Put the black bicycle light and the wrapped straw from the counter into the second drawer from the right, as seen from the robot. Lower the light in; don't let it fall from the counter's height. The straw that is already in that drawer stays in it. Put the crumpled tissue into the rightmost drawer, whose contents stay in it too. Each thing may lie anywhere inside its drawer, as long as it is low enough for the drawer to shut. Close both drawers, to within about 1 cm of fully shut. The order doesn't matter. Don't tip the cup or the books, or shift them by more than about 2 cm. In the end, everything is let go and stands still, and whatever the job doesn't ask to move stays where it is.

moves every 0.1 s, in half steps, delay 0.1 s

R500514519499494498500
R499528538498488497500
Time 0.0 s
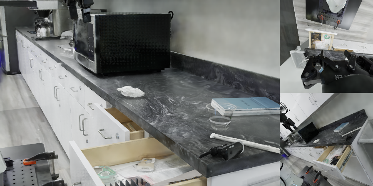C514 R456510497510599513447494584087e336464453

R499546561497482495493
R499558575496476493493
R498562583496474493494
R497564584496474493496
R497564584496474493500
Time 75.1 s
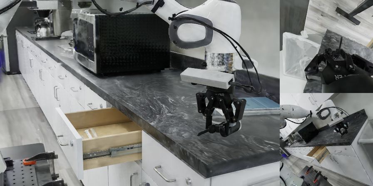C514 R549582479501600502428500570059e438471492

R427482553495504503490
R427480553497504502490
R425480554496504500490
R422480564496504500490
R429480552496504500490
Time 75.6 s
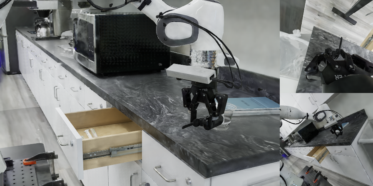C514 R539582494500600501428499570059e431465496

R427480558496504500490
R428480559496504500490
R424480567
R432480555
R432482557
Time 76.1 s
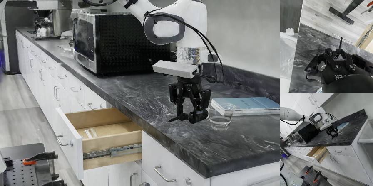C514 R532582506500600501428499570059e426462498

R432482557
R426482563
R435482551
R434482554
R434482556
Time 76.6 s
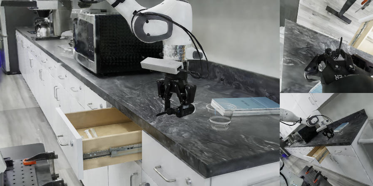C514 R523582519499600501428499570059e420459499

R429482561
R438484549
R436484553
R436484553
R431484560497506499490
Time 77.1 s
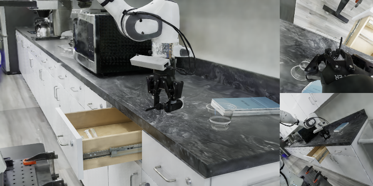C514 R515582532499600501428499570059e416457500

R440484548497506499490
R437484547
R435484546
R427484553
R437484543
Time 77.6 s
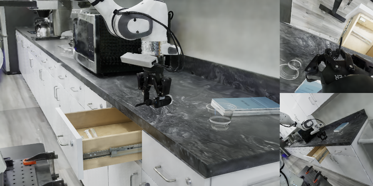C514 R506582545499600501429498571059e413456501

R432484543
R430484542
R423486546
R433486536
R430486535
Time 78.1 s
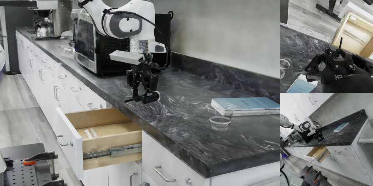C514 R494581559499600501429498571059e409455503

R426484533
R419484537496504498490
R430484528
R425484526
R421486524496504498490
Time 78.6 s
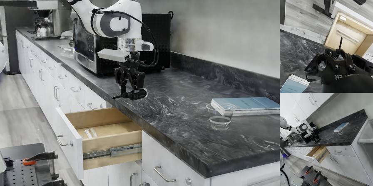C514 R484581568498600501429498571059e406454503

R413486526496504498490
R424486518496504498490
R423490519496504498490
R421494520495504496490
R414498524497504495490
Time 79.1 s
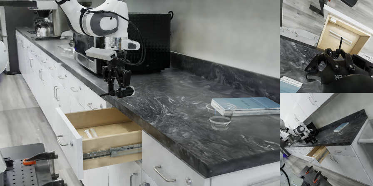C514 R472581577498600501429498571059e402453503

R431496513497504495490
R438516509
R445534505
R458532497
R470554492
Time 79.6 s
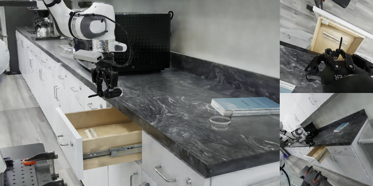C514 R459586583499600501430498571059e400453506

R485572490
R491582489
R494594490496504500490
R495598491
R496600493
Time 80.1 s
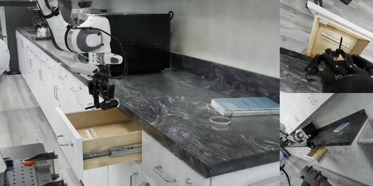C514 R457598583500600500430500571059e402457512

R499600491
R500598493
R502590496
R504568500
R505556501
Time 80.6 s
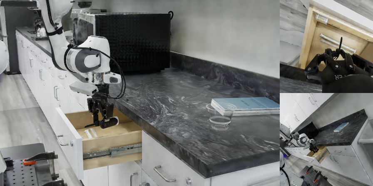C514 R456616582500600500430500572059e407464522

R505546501
R504540500
R502536499
R501530497
R501524497
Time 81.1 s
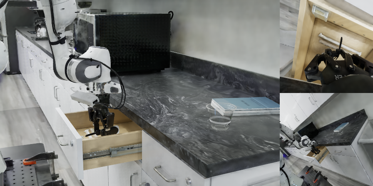C514 R457626582500600500430500572059e411470527

R501520497
R502518496
R502518496
R502516496
R502512496
